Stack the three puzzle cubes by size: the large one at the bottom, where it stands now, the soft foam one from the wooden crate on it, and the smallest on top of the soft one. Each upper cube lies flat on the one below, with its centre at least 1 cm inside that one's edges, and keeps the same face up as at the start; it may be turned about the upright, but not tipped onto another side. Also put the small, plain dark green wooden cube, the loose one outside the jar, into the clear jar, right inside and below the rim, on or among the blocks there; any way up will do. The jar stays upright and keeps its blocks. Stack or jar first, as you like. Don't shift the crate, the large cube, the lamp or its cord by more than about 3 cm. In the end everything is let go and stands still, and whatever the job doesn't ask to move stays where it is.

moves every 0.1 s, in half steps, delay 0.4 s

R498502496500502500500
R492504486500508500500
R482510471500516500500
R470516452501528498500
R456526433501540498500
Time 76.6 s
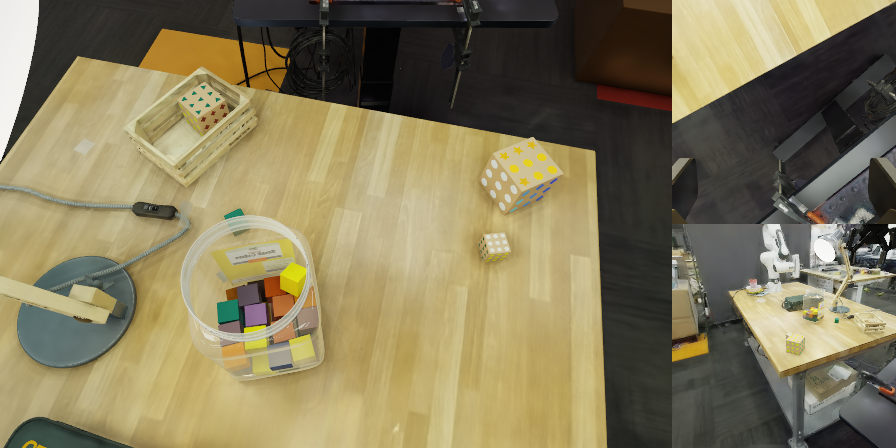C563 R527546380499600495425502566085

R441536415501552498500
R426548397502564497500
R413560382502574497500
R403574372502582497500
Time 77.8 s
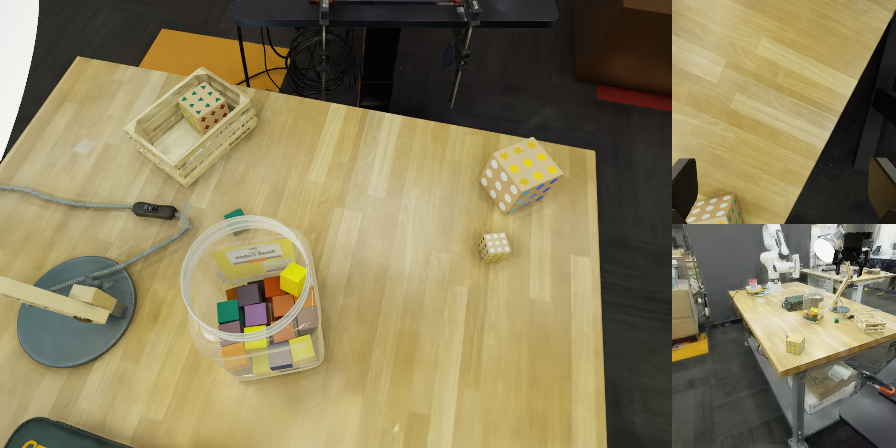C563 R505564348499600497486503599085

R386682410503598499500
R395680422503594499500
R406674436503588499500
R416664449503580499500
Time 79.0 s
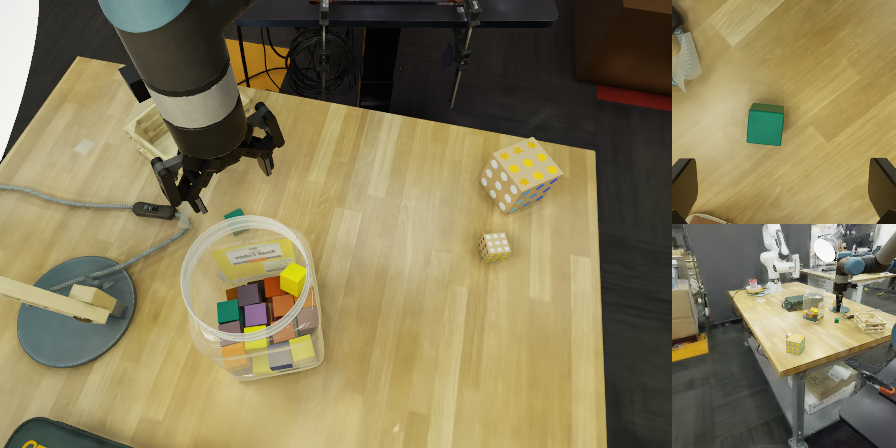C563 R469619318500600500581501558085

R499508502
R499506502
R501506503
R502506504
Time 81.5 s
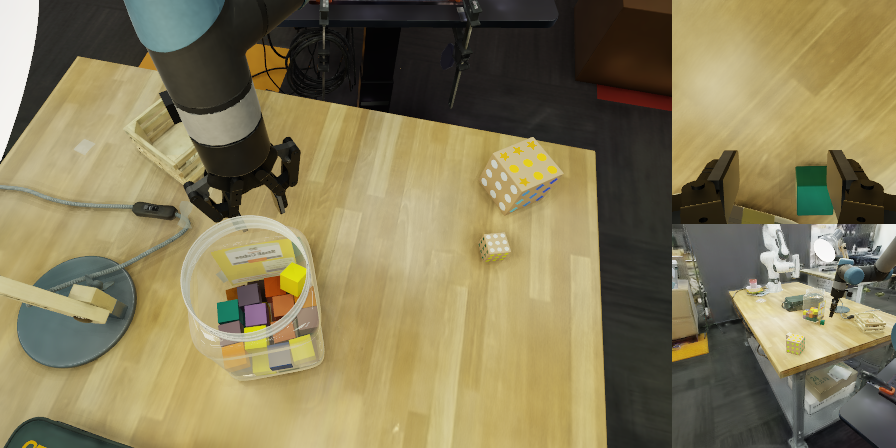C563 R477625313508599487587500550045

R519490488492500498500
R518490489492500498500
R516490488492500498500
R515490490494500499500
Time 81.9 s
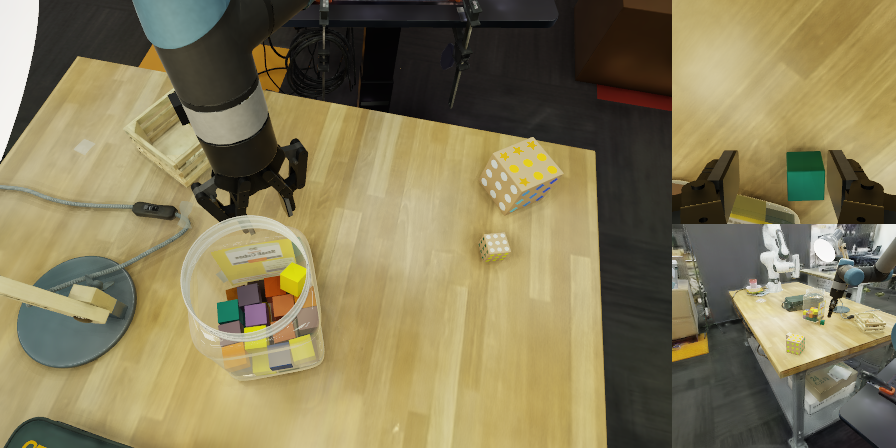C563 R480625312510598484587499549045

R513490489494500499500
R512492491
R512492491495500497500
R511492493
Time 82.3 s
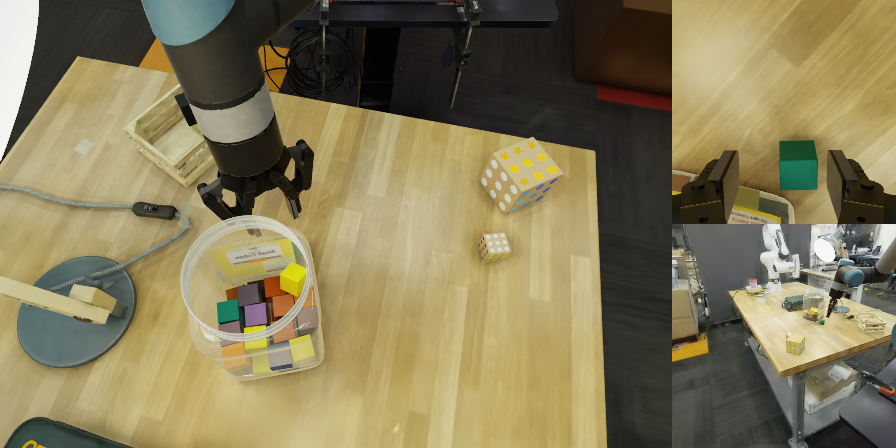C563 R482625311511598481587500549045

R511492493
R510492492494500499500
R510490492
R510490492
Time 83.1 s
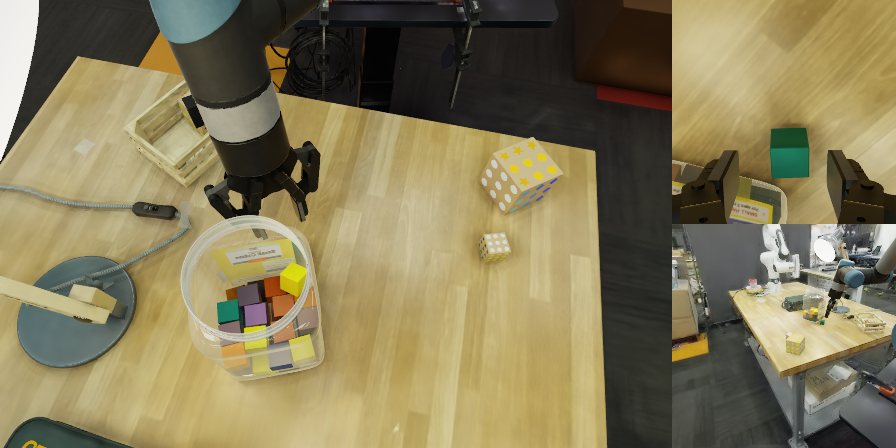C563 R484625310513597479588499548045

R507492492
R506492494
R503492495
R502492497
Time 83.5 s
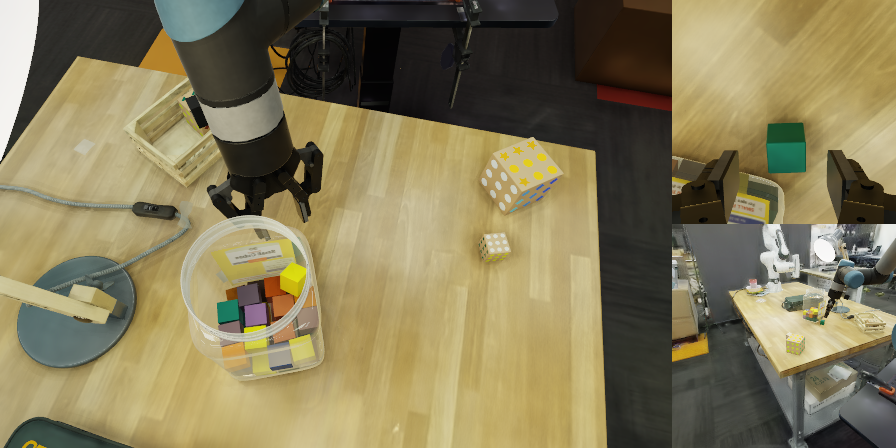C563 R485624310513597477588499548045

R502492497
R501494498
R501496498
hold
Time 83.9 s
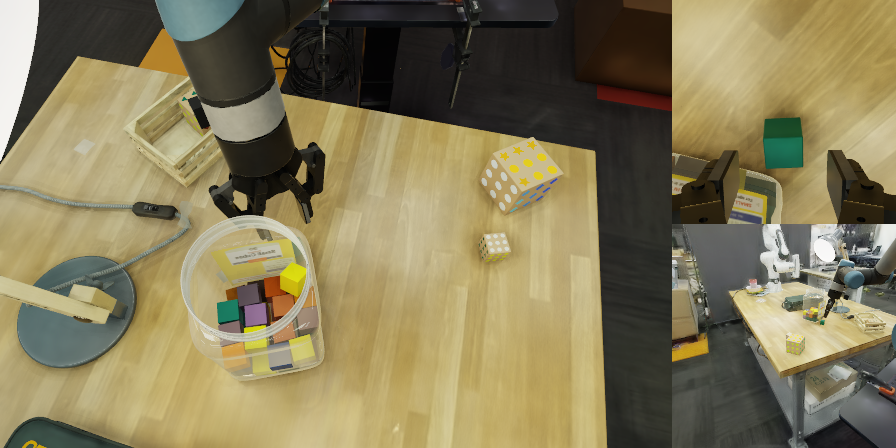C563 R485624309514596477588499547045

hold
hold
hold
R502512497
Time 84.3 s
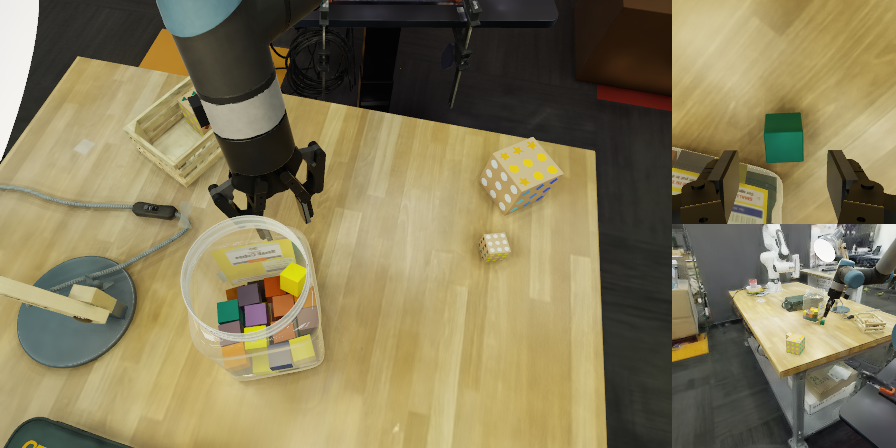C563 R486623309514596476588499547045

R504524493502498501500
R506534490
R506538490
R506542490
R504546489
R504548489
R504548489
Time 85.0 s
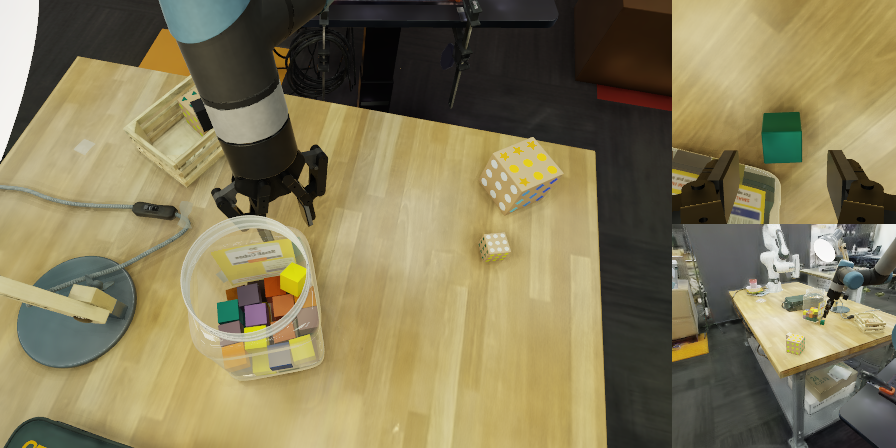C563 R486625308514596476588500548045

R502542489
R502536489
R500526493
R500520496
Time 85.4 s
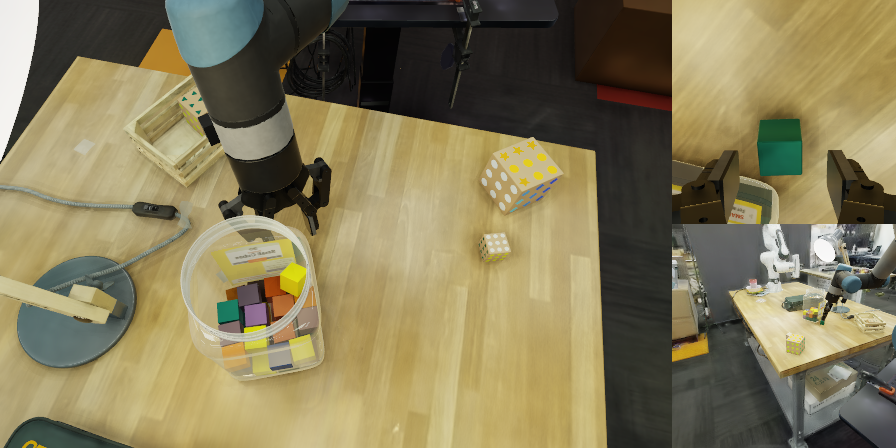C563 R487630307514596476588500548045

R499514497500500500460
R499510497500500500460
R498508499500500500460
R498506499
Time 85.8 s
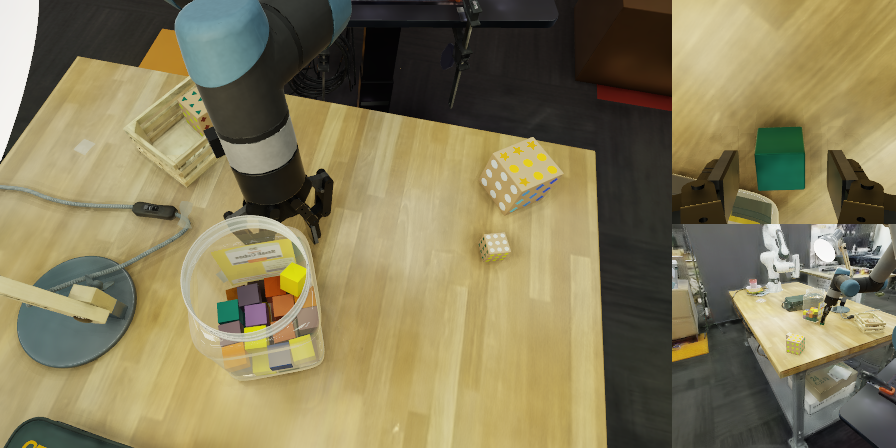C563 R488634306514596476588500548045

R498506499500500500469
R498504499500500500476
R500504500500500500476
R500504500500500500476
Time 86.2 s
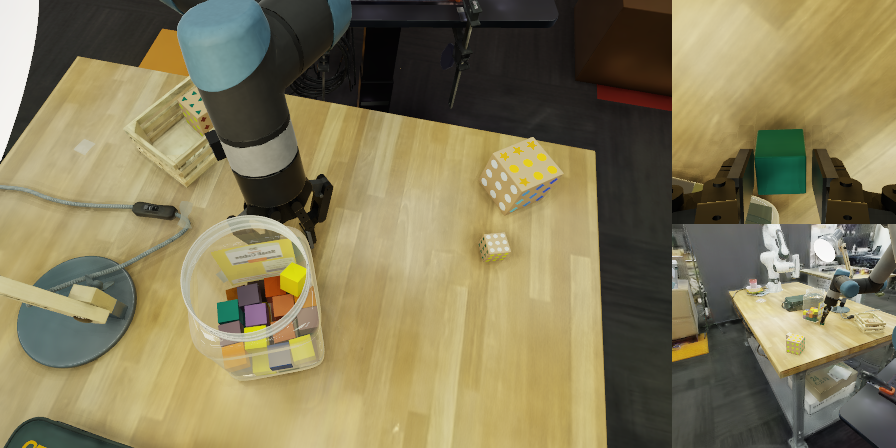C563 R488635306513596476588500548027

R499504502
R501504503
R501506503
R501506503
R498484508
R495464513
R494428518503510499490
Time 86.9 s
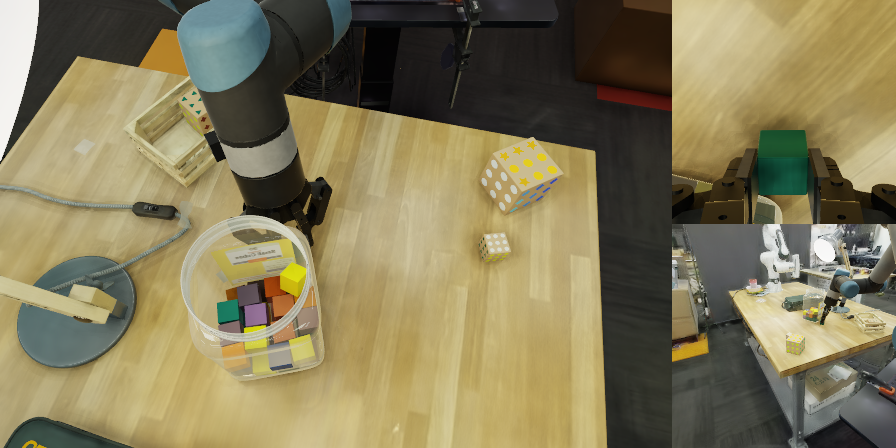C563 R487635305513596475588500548024

R491396520503522499490
R491372516503536499490
R493356512504548500490
R495348509504556500490
R497344505504560500490
R496340502504562500490
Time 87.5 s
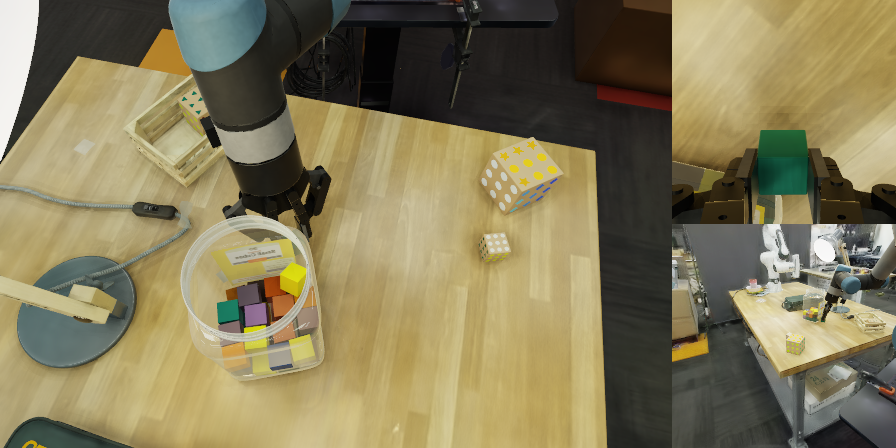C563 R487628307513596476589500545024

R497338501503562502490
R498338496503562502490
R497338494503562502490
R495348469502562501490
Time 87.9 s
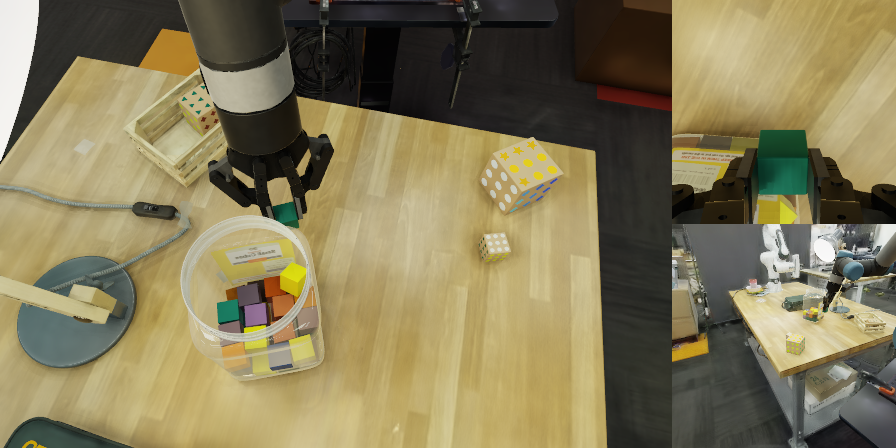C563 R486611308507597476597499525024

R492358447502562501490
R491394439502552501490
R492424438502542501490
R492454442502532501490
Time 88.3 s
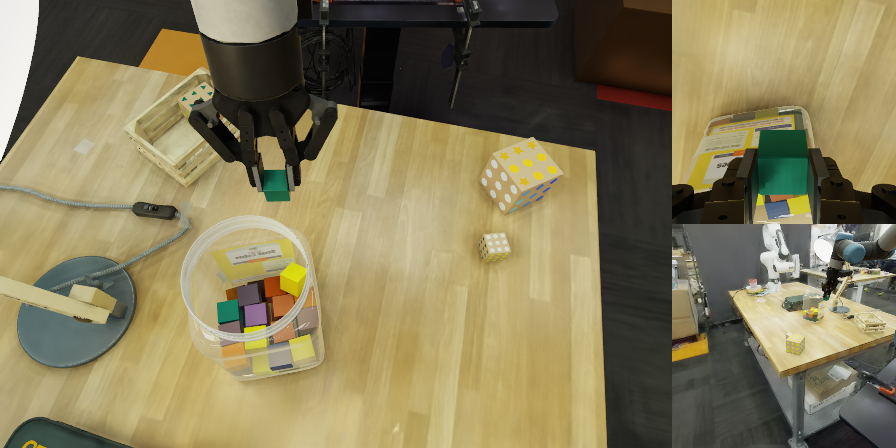C563 R486593307501597477600499499024

R494474448502526501490
R493484452502522501490
R494490455502520501490
R495492460500518500490
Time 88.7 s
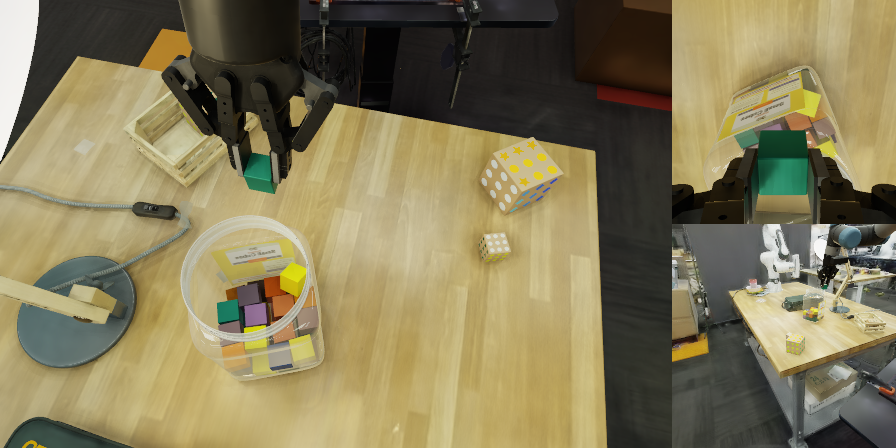C563 R485580301495597478597499477024

R496494463500516500490
R496496467500514500490
R497498470501512498490
R497498473503510499490
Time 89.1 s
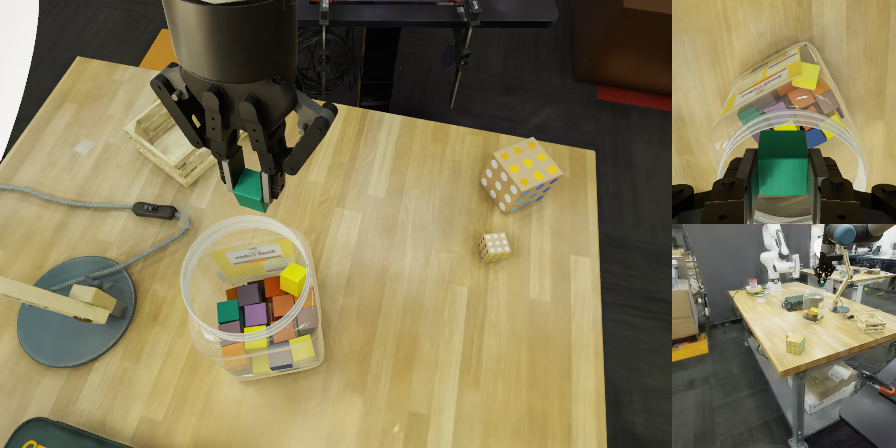C563 R484578295493598479594500467024

R498498476502510501490
R497498477502508501490
R498498480500508500490
R497498482500508500490
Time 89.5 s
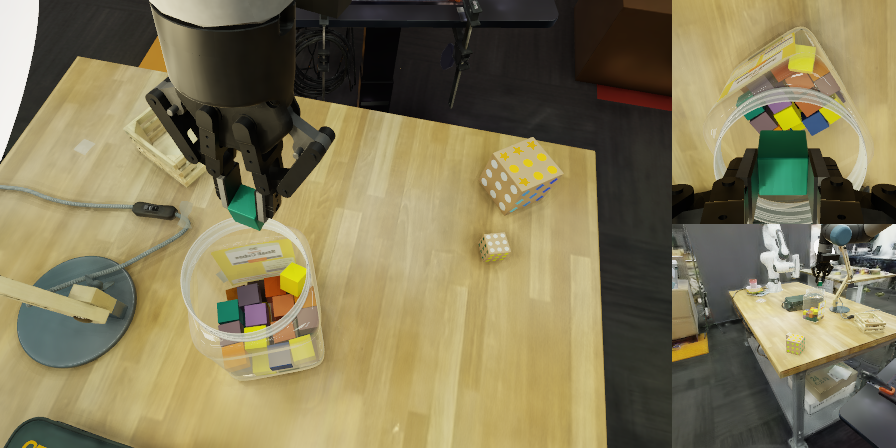C563 R484578291492598480592500461024

R497498485500508500490
R498498487500506500490
R498498487
R497498489500504500490
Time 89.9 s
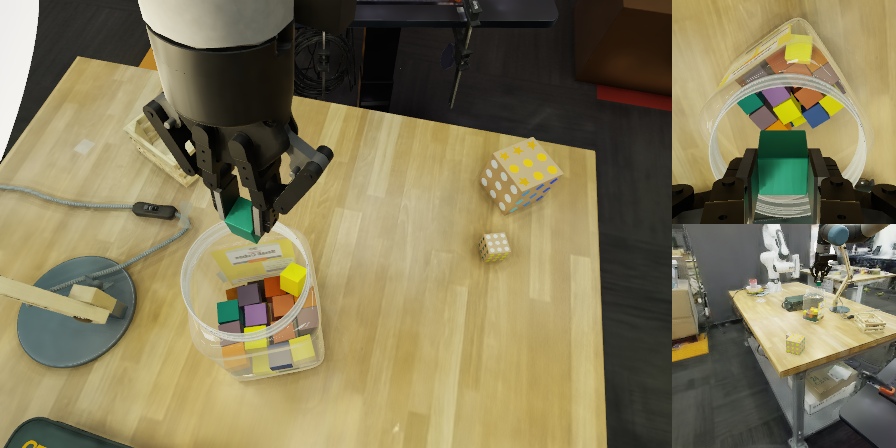C563 R483578288491598481591500458024

R499498490
R499498490500504500490
R499498490
R499498490502504501490
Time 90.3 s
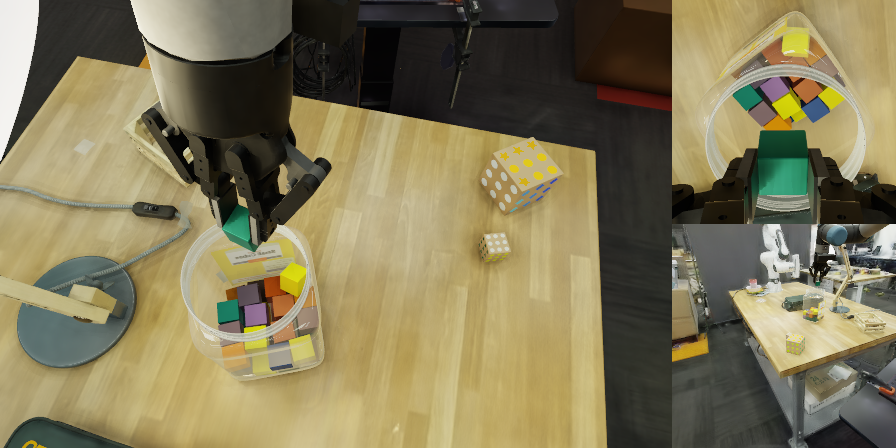C563 R483578286491598481590500455024

R498498492
R498498492502504501490
R500498493
R500496493500504500490
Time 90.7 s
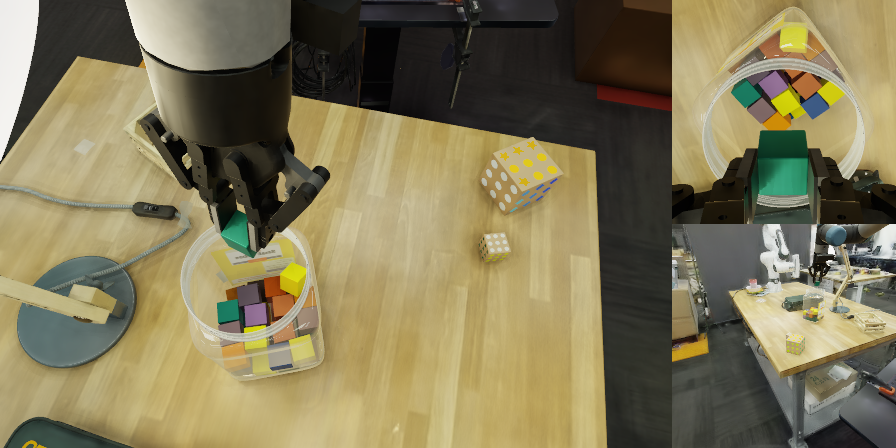C563 R483578285491598481589500454024

R500496493
R498496492500504500490
R500498493
R499498495
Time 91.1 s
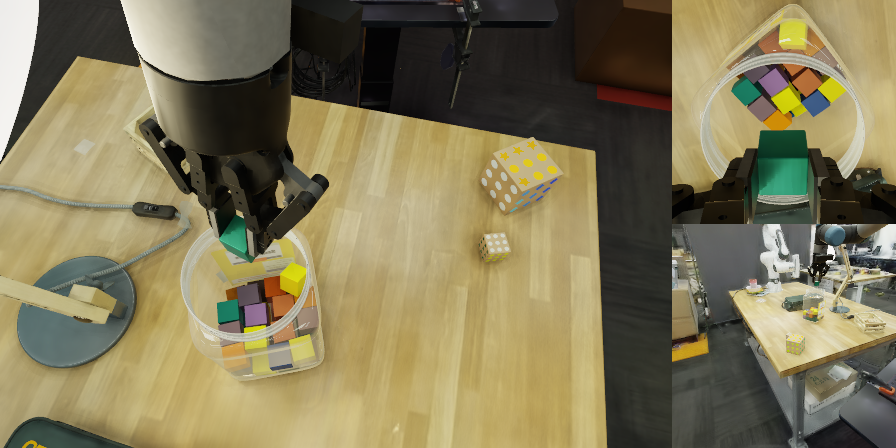C563 R483579284490598482588500453024

R500498496
hold
hold
hold
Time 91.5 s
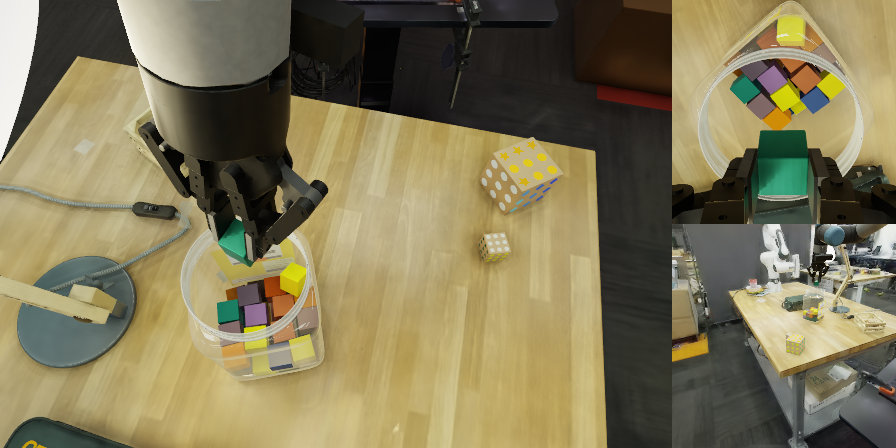C563 R483579283490598482588500452024

hold
hold
hold
hold
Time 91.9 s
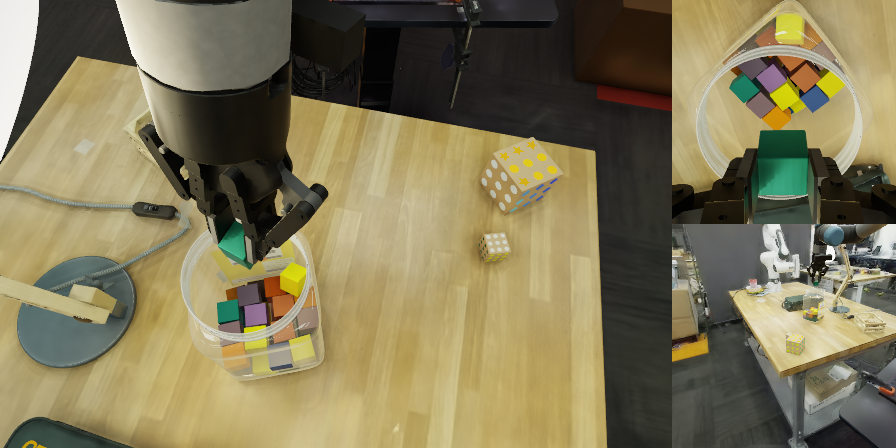C563 R483579283490598482587500451024

R498512499
R497522498
R493534496
R493544496
R491548495
R491552495
R491552495
R493544496
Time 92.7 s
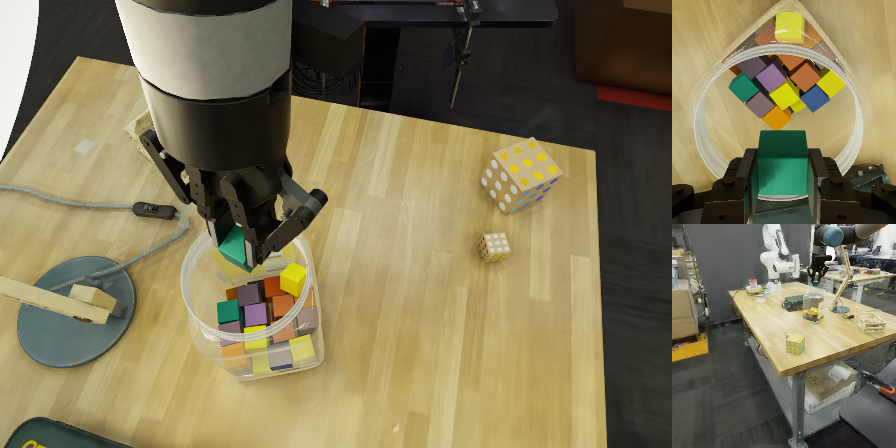C563 R483580282490598482587500451024

R493544496
R493544496
R493548496
R494550494
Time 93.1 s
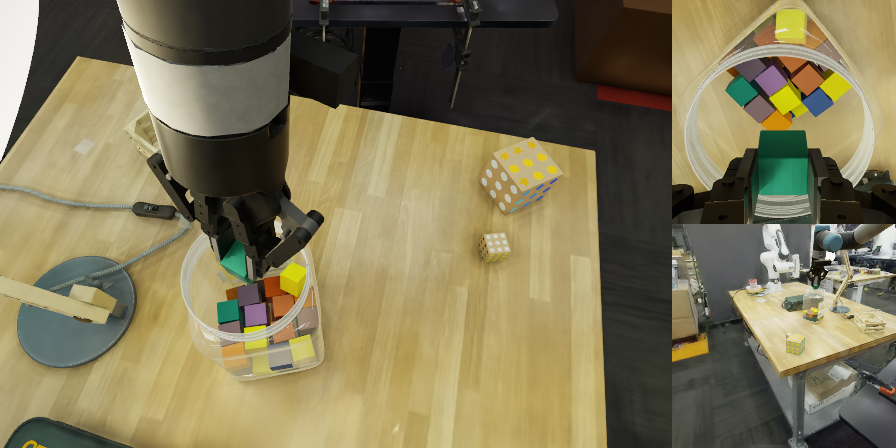C563 R482585281490598482587500451024

R494548494
R494550494
R494550494
R492552493
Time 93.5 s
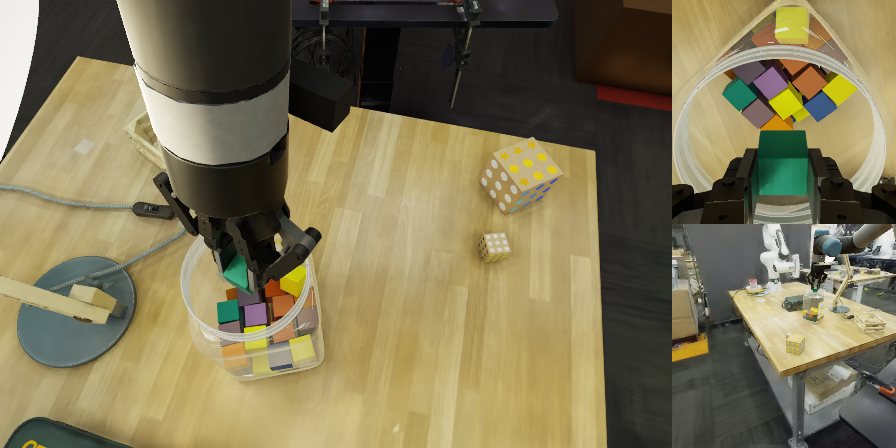C563 R481590281490598482587500451024

R492552493
R491550495
R493544496
R495540497
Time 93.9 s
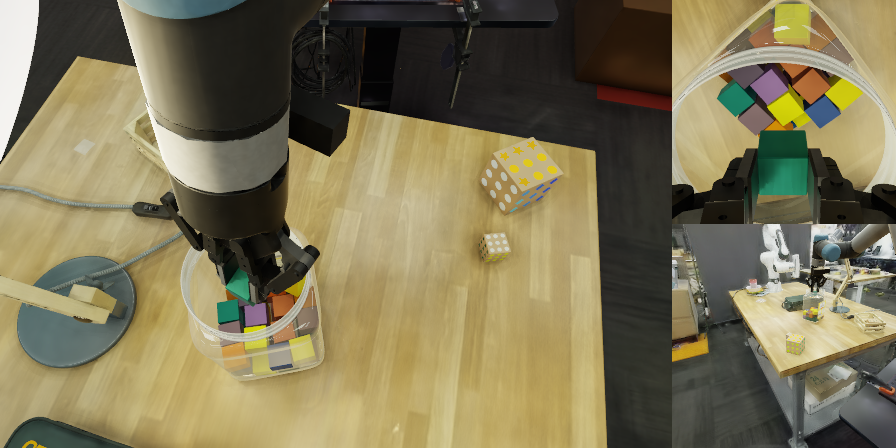C563 R481596279490598482587500451024

R496532500
R496524500
R497516501500500500514
R497512501500500500507
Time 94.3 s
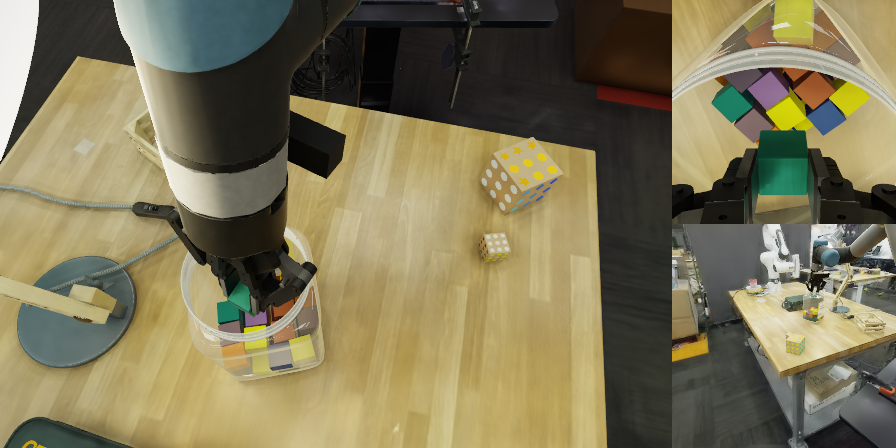C563 R480601278490598482587500451024

R498508503500500500507
R498506503500500500507
R498506503
R499504502
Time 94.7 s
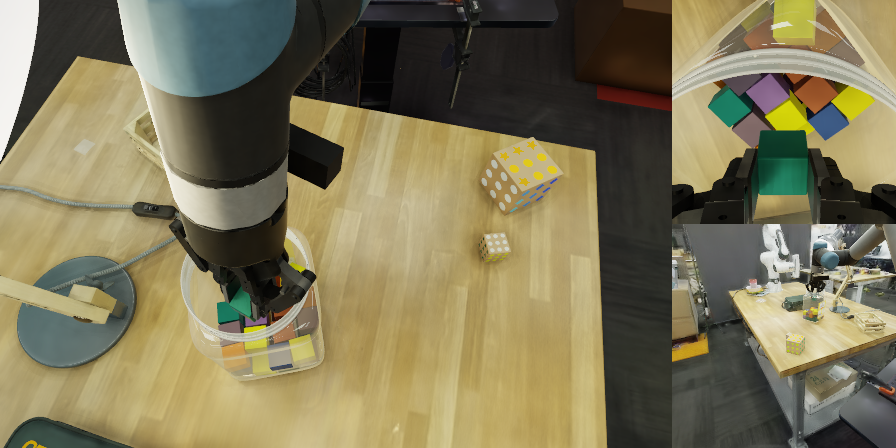C563 R480604278490598482587500451024

hold
hold
hold
hold
